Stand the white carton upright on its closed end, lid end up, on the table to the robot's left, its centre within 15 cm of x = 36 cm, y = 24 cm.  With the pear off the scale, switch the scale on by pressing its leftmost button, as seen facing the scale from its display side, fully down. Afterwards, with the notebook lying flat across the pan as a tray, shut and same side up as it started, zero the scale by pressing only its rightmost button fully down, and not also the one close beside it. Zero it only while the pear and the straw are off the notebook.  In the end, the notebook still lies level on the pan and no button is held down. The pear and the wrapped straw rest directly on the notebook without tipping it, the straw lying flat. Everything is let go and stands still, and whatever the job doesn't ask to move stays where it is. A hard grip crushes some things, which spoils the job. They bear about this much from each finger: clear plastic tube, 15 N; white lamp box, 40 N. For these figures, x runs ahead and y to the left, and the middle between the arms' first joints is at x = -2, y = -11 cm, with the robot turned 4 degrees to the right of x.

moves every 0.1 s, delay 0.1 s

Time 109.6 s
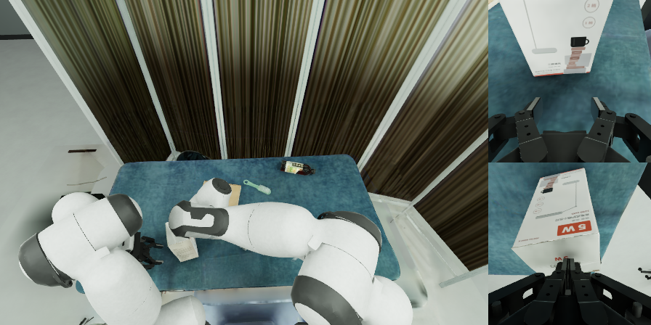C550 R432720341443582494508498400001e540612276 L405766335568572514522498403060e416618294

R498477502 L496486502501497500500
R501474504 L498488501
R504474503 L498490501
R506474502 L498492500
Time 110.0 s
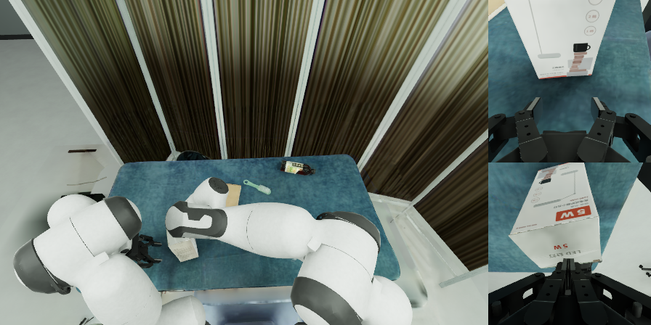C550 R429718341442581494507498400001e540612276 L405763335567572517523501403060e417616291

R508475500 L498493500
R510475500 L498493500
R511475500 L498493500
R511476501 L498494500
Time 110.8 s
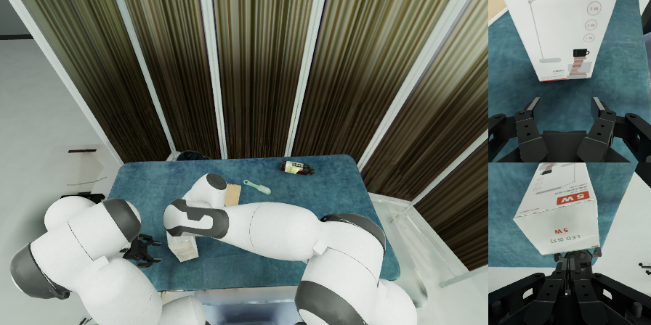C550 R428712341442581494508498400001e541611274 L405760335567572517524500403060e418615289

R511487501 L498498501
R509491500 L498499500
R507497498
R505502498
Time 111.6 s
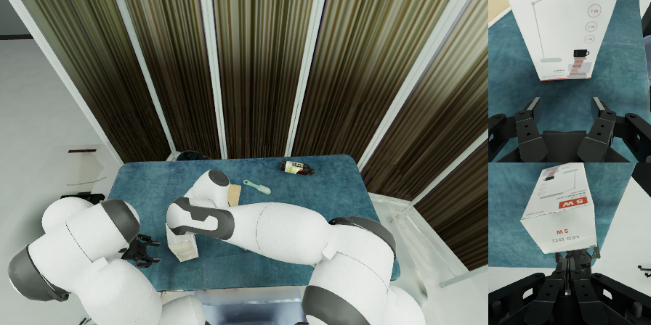C550 R431709341443582494508499400001e544610272 L404760335567572517525500403060e418614289

R498499501
R498499501
R498499501
R498499501
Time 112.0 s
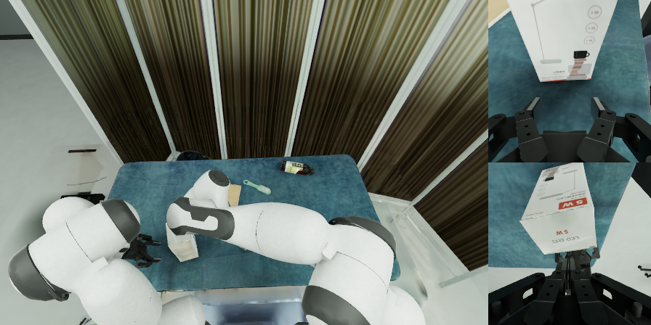C550 R431709341443582494508499400001e544610272 L405760335567572517525500403060e418614289

R498499501
R498499502
R499499502
hold
hold
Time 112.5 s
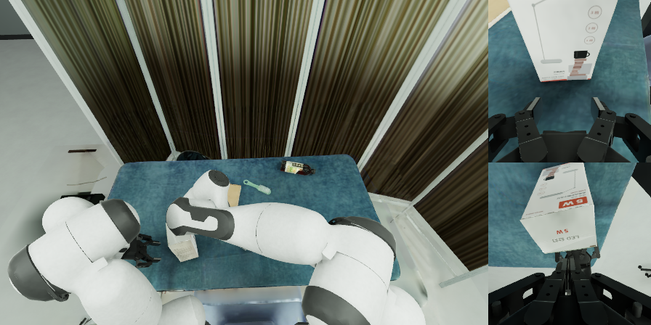C550 R431709341443582495508499400001e544610272 L404759335567572517525500403060e418614288

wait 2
R505500503498504498540 L499487504500500500460
R511501505496508496540 L498472508499499501460
R517501507493511494540 L498459513499499501460
R515500505494508495540 L500464511500499501460
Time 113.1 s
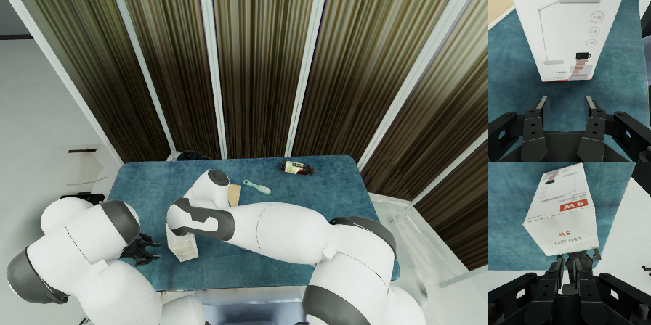C550 R433709343445583496503497400020e544610272 L403756336567573516525498403036e419613286

R522501505494508495540 L503461512500499501471
R529501506493509494540 L505460511499499501484
R536502508491511493534 L507458511
R530502504493509494522 L507468509
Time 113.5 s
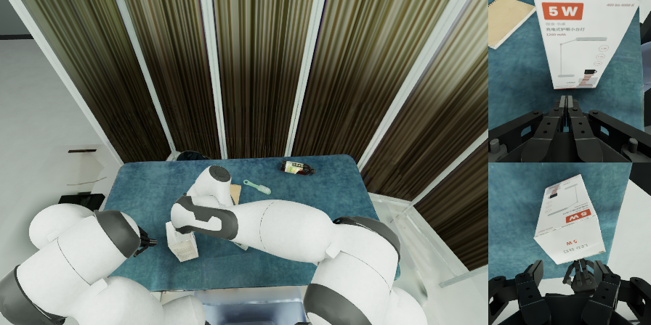C550 R437709346449586497493493401068e545609272 L402744340565574517527498404001e423609278

R533503504493509494510 L509466511499499501500
R537504504493510493500 L510465513498499501500
R542506505492512492500 L511460516497499502499
R534504503494509494500 L510469513
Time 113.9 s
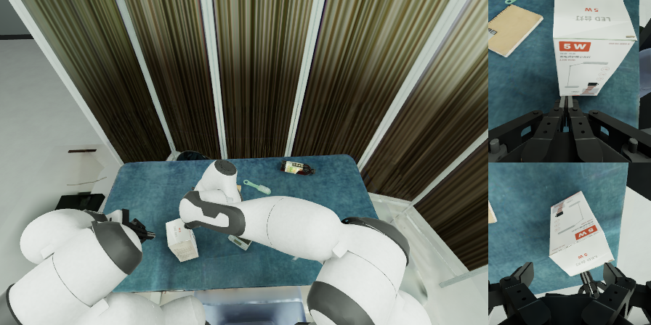C550 R446709350454589498481488402084e547609271 L402734343563576517529497404001e427607270

R536504503494509494500 L512468514498499502499
R538505504493511494500 L514467515497498502499
R544506506492513493500 L516463517497498502499
R535505503494509495500 L515472513
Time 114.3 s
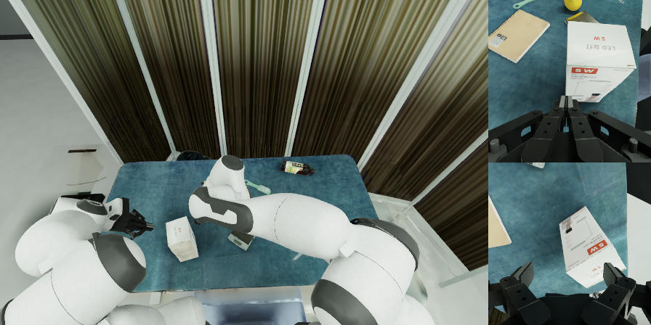C550 R456711355460591498470485406084e550608271 L404723348560578516532495405001e431606263

R536506504494509494500 L519472515497499502499
R539507505494511494500 L522473517496497503499
R544508507494513493500 L526470521494496504499
R548509509494514492500 L534474524494495506499
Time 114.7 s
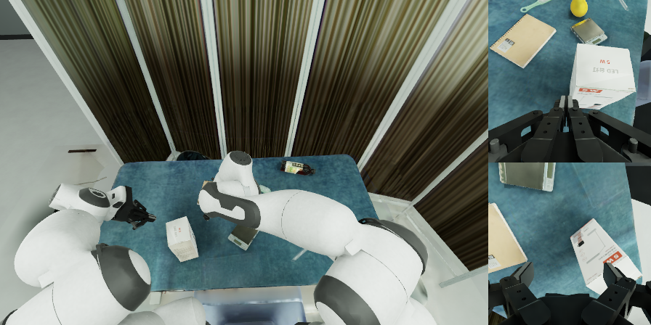C550 R466712359465594498458483411084e551608271 L408714353557581516536493407001e434605259

R549510509494514492500 L539479525493495507499
R549510508493514492500 L542485525493494508499
R534508503495510495500 L531493517496496506499
R534509503495510495500 L531503515496495506499
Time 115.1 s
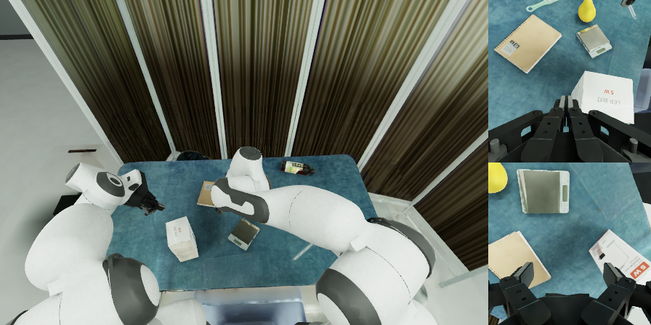C550 R480715365472596499444483419084e553608271 L418706361550586513543488410001e437605255

R535511504495511494500 L533510514495494507499
R541513506495513493500 L539516515494492508499
R532511504496510495500 L533515510496495506499
R533514505496511495500 L535521507496495506499
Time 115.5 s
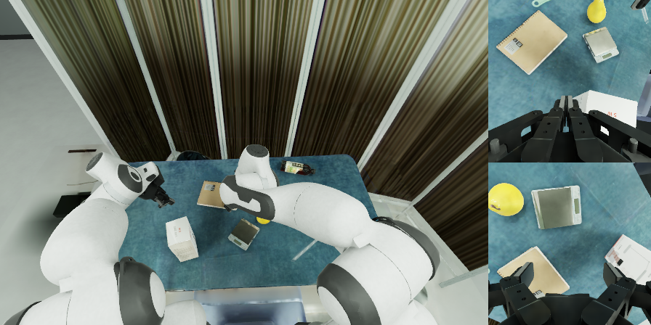C550 R490717368478598500434485426084e554608272 L427707366542590511550487414002e440605255

R534517506496512494500 L534527505496495506499
R539521509495514493500 L537532505495493507499
R529518506496510495500 L530528504496496505499
R529523508496510495500 L531532503495496505499
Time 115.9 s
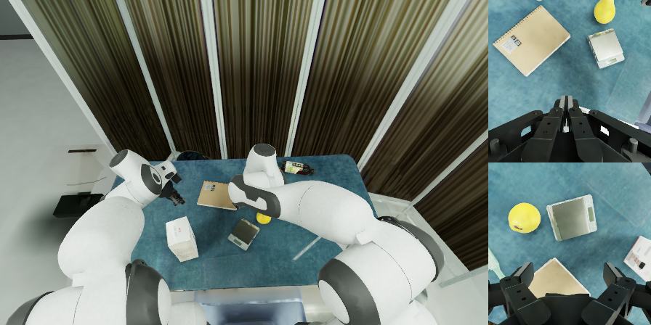C550 R500720372483599501425488435084e555608273 L436711369535593510557488419002e441605256

R530527509496511494500 L531536504495495506499
R534531512496514493500 L534542504495494507499
R526526510497510495500 L528536503496496504499
R524530511498510496500 L529538501496496504499
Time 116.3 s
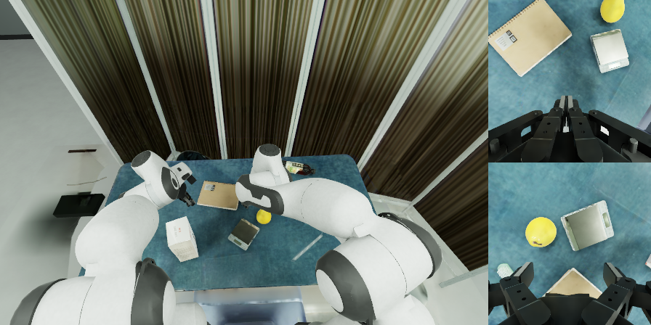C550 R510725375489599500417491445084e555609276 L445717370528596509563489423002e443605259

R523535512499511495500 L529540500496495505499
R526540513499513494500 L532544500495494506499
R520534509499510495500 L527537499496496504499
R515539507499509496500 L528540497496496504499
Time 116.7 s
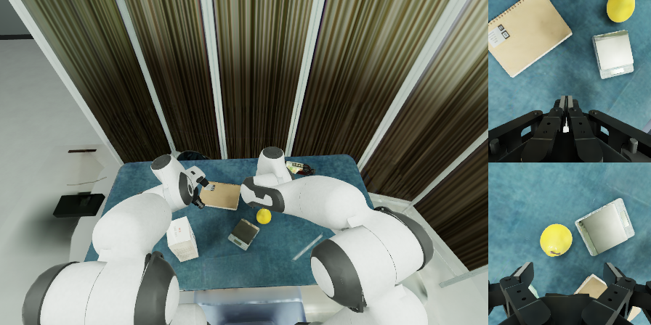C550 R517733378494600500411495455084e554610281 L453725371522597507568490427002e443605264

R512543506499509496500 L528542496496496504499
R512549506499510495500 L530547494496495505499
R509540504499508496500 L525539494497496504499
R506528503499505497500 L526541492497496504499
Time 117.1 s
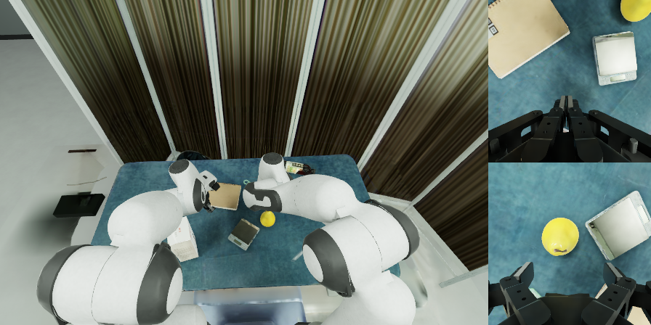C550 R521743379498600500407498464084e553613287 L460733370516599506572492431002e444606270

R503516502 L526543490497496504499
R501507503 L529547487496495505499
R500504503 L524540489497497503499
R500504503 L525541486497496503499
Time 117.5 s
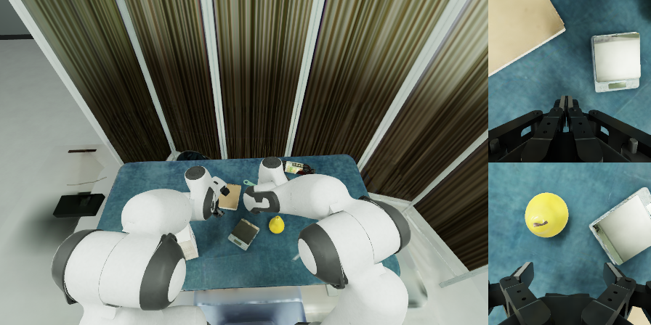C550 R522747379499600499406499467084e551615290 L467742368510599504576495435002e445607276

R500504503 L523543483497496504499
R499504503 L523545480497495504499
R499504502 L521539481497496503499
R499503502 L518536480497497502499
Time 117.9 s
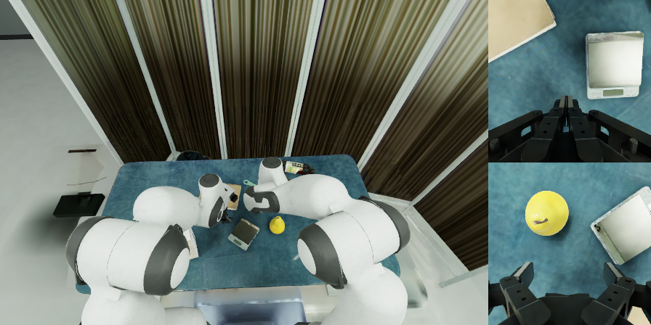C550 R522748380500600499406500467084e551615290 L473750365505600503580498439002e445609282

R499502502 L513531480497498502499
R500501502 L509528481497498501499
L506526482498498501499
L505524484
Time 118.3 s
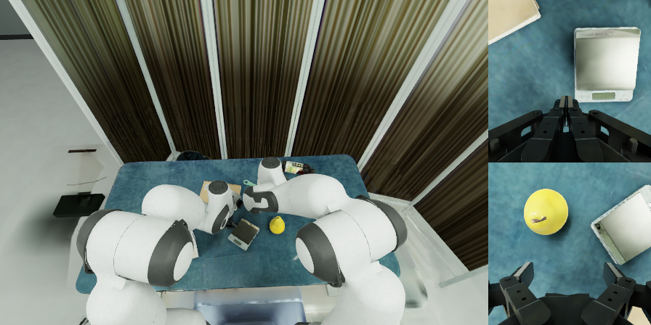C550 R522749380500600499406500467084e550615291 L477756361502600502581499442002e446610286

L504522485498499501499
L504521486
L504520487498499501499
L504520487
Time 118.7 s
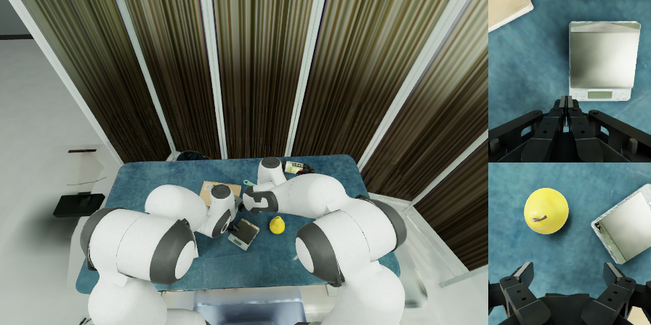C550 R522749380500600499406500467084e550615291 L479759358501600502582500443002e447611287

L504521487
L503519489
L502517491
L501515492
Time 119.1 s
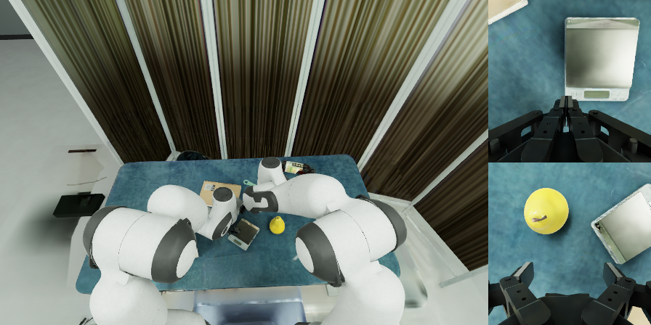C550 R522749380500600499406500467084e550615291 L480760356500600502583500444002e448611288

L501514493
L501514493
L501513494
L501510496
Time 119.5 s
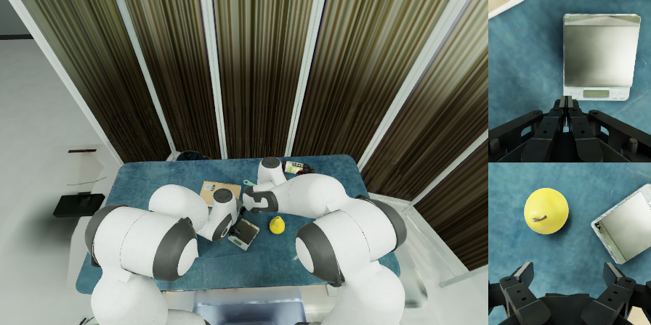C550 R522749380500600499406500467084e550615291 L480762355501600501583500444002e448612289

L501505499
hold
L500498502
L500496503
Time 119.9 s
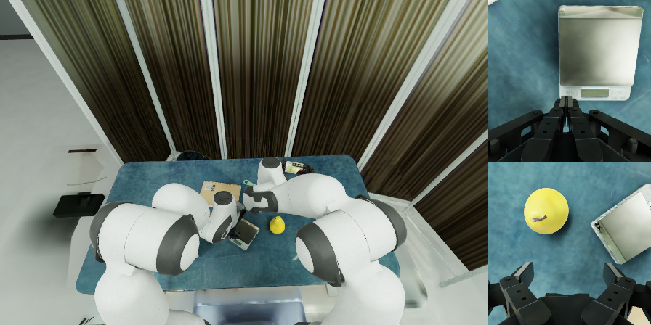C550 R522749380500600499406500467084e550615291 L480765354501600500583499444002e448613292

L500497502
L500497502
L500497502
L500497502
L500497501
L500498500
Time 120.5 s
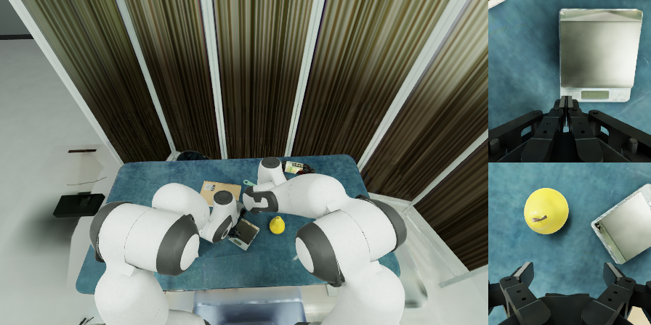C550 R522749380500600499406500467084e550615291 L480765355501600500583499444002e448613292

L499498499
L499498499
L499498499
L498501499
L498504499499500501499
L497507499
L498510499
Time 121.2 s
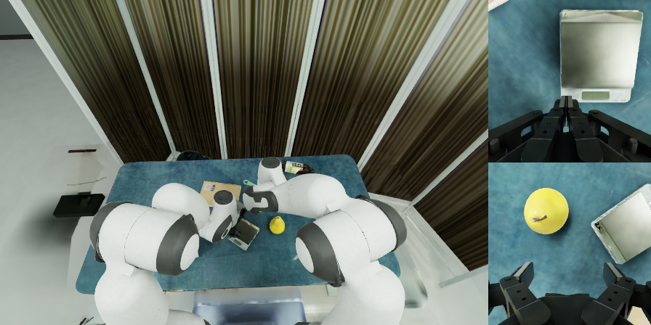C550 R522749380500600499406500467084e550615291 L480764355501600500583500444002e448613292

L499513499
L500513499
L502512498
L502511499
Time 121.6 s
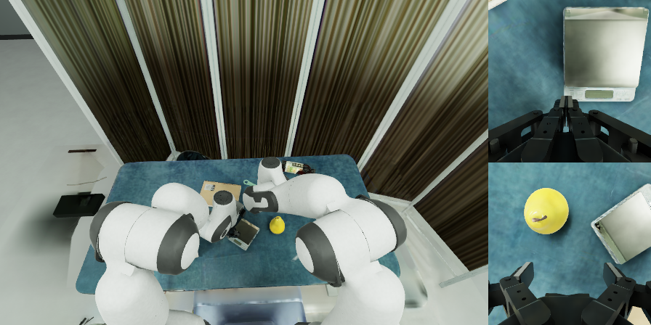C550 R522749380500600499406500467084e550615291 L479765355500600500583501444002e448613292

L503511499
L503510500
L503510500
L503509500
L503507502
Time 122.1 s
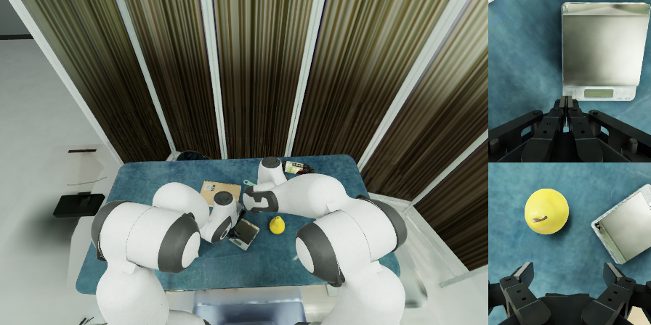C550 R522748380500600499406500467084e550615291 L479766354500600499583500444002e449613293

L502504503
L501501503
L500499502
L500498501
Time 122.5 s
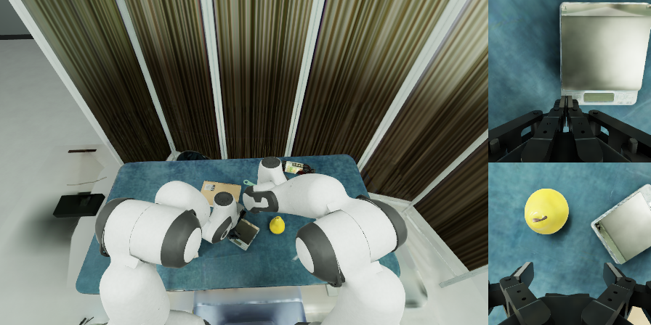C550 R522748380500600499406500467084e550615291 L479768355500600499583499444002e449615295

L500498500
L499498499
L499498499
L499498499
L499498499
L499498499
L499498499
L499500499
L499503499
L499505499
L500507498
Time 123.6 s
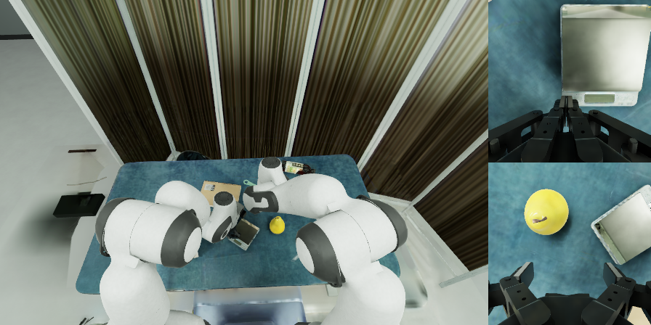C550 R522748380500600499406500467084e550615291 L479768355500600499582499443002e449615295

L500509498
L501511497
L501511497
L500509497
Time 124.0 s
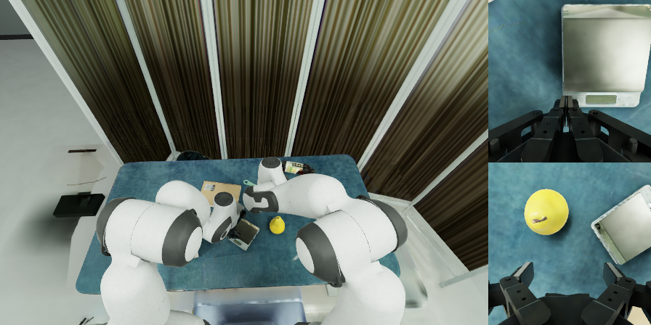C550 R522748380500600499406500467084e550615291 L479769356500600500582500443002e449615296

L500508498
L500507498
L500506498
L500506498
L500506498
L500506498
L500506498
L500506498
L500506498
L500506498
L500506498
L499497497
L498487495
L498480495
L498473495
R496505505499492501460 L491468506499509499519
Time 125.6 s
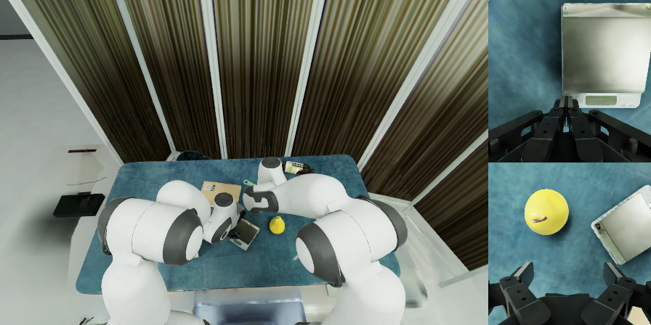C550 R522748380500600499406500467084e551615291 L479769355500600500583500444002e449615296

R492511510498485503460 L482465517499518498519
R487514515498482504460 L474467529500521498517
R483516521497482505460 L470472537500521497506
R480517526497484505460 L472477538499519497500
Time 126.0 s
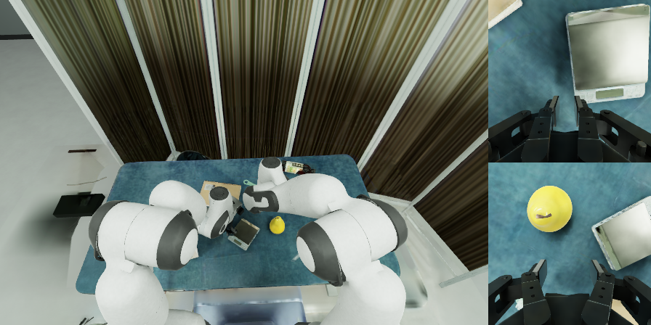C550 R521749380499600499412498453048e551616292 L475764361502600500573499432020e447614293

R478518529496485505460 L475482538498519497500
R478518529496486504472 L479486538498518496500
R477517529495486505487 L482490540498518495500
R481515524496490504500 L489494531497514495500
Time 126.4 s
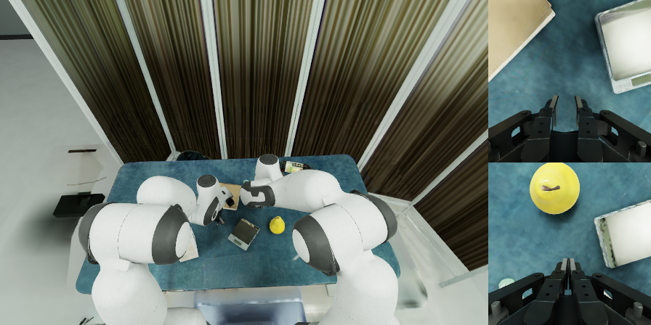C550 R517751385496600497422495438002e550619297 L464760372502600501560500420020e443614295

R481514524496490504500 L489496532497514495500
R480514524496489505500 L488496534497515495500
R478514525496487505500 L485495540498517494500
R480513522496491505499 L489494533498513495500
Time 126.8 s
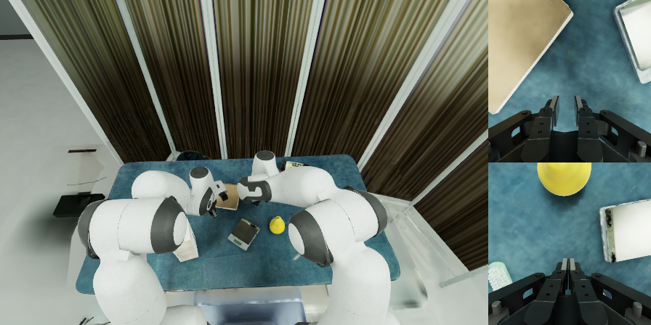C550 R513753390495600495431493428001e549623302 L458760381504600500547498412020e439617300

R480514523496490505499 L487495535498513494500
R479515524496489505499 L487495536498515494500
R477516525496487506499 L485494541499517494500
R480515522496491505499 L489493535499514494500
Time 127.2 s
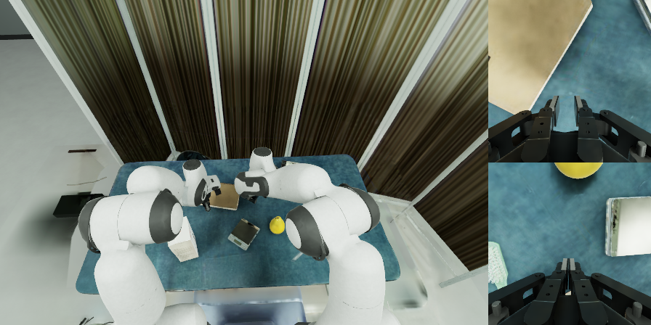C550 R509755395493599493441490420001e548627306 L451761390505600499535497406020e435620305

R480516523496490506499 L488494536499514494500
R479516523496489506499 L487495538499516493500
R478516524496487506499 L485494542499518493500
R480515521497490506499 L489493536499514494500
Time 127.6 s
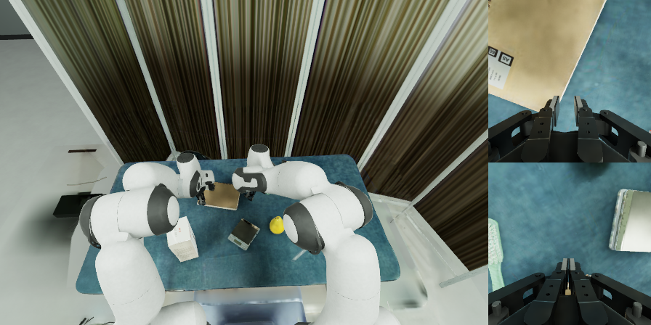C550 R505757399490599490452487413001e548631311 L444762400508600499522497402020e431625310

R480517522497490506499 L487495537500515494500
R480517521497489506499 L488496536500516494500
R481517520496489506499 L488495536500516494500
R482516519497490505499 L489494533500515494500
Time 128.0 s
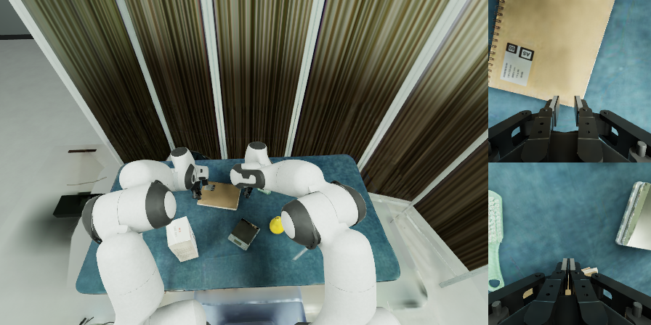C550 R501759404488599488463485408001e548636315 L438764409510599498509497400020e427631316

R484517516497491505499 L491495529501514494500
R486518514497492505499 L494495524501513495500
R488517511497493504499 L496494520501512495500
R489516510497494504499 L498493517500511495500
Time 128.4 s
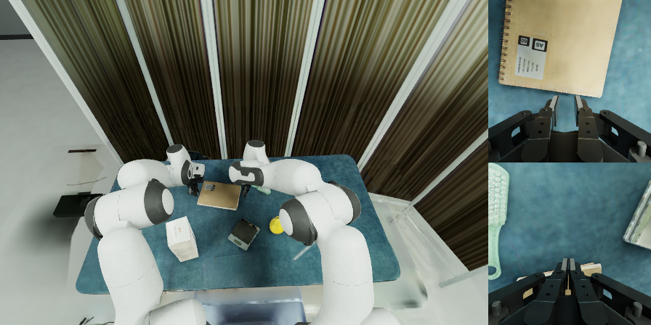C550 R498761407486598486473483405001e547641319 L434767415512599497497498400020e424637320

R490515509497495504499 L499491515500510496500
R490514508497495503499 L499489515501509496500
R491514508498495503499 L499489514501509496500
R491514508498495503499 L499489514501509496500
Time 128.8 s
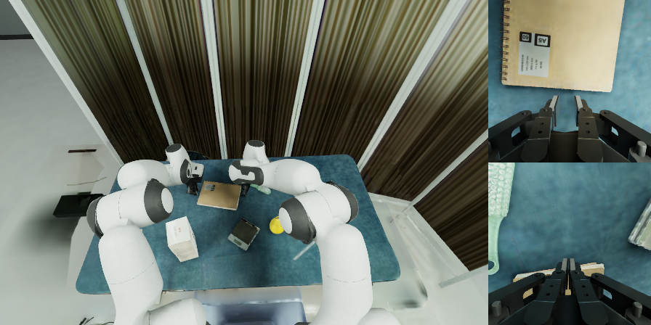C550 R497763408484598485479482404001e548644321 L433769418513599497491498400020e422640322

R492513507498497503499 L499488512500508496500
R493512506497498502499 L500486510500506496500
R493510505497499502499 L501485508500505496500
R494509504497499501499 L502483507500504496500
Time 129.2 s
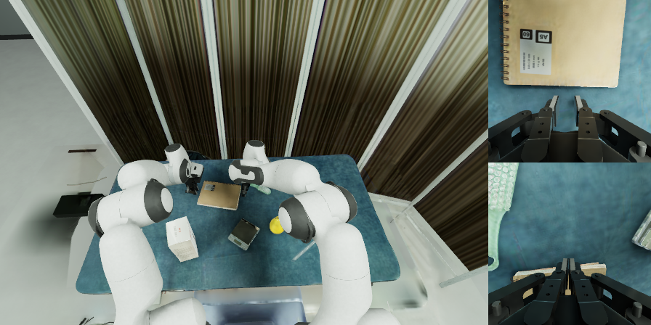C550 R496764409484597485483482403001e548645322 L432770420514599497487499401020e421642323

R494509504 L502483506500504497500
R494509503 L502483506500504497500
R494509504 L502485505500503497500
R495506505 L501489503
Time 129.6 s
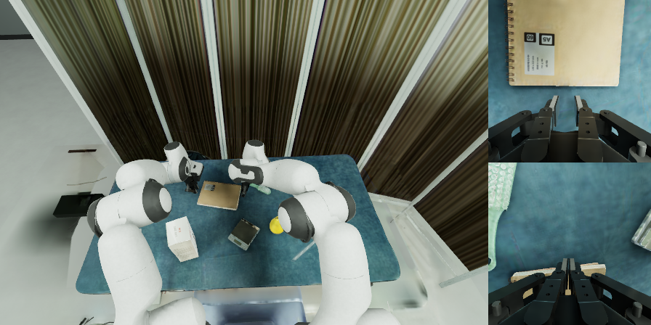C550 R496765409484597483484480403001e547647323 L432768421516599496484499401020e420642323

R497503504 L500494500
R498499502 L501498498
R499497500 L502500498
R499496499 L502500498
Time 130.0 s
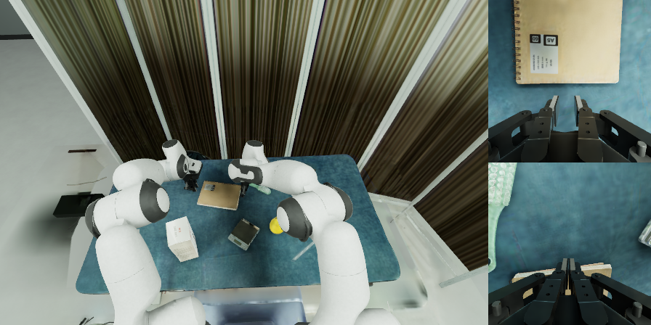C550 R495767410483597482484479404001e547650324 L432766422517598496483499401020e419642323

R499497498 L502500498
R500498497 L501500498
R500498497 L501500498
R501498497 L501500498
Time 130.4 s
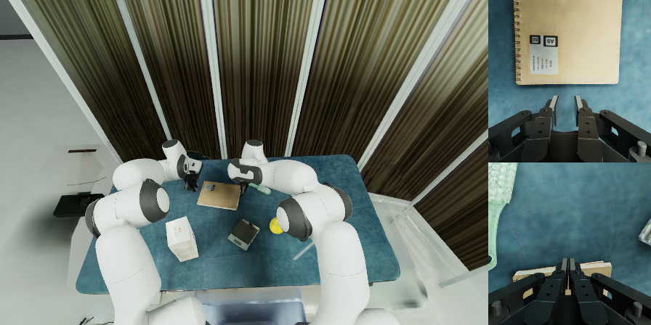C550 R495766410483597482484479403001e547650324 L432766422517598496483499401020e419642323

R501498498 L501500498
R502498498 L501500498
R502498498 L501500498
R502499498
R502499498
R502499497
